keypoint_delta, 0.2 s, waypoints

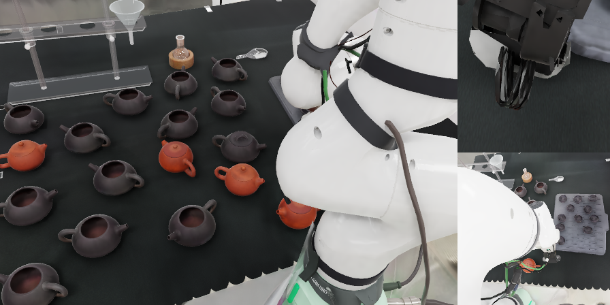R 226 706 702, 0 100 0, -38 0 92, 69, tips -11 -86 261, -13 11 267, -38 -48 187, -55 -49 184, -73 -50 175. Camera 724, 2 70 71, 100 -4 0

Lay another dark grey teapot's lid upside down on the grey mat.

R500500499487499531513499468t499504500i499496500
